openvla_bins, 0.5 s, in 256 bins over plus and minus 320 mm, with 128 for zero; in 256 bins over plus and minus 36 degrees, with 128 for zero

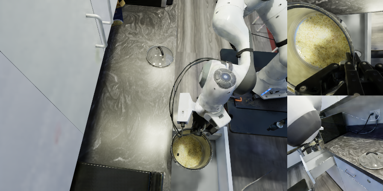R 220 155 848, -7 61 79, 20 -76 61, 7. Camera 939, 1 -45 -89

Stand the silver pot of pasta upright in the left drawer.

137 173 145 130 102 76 1
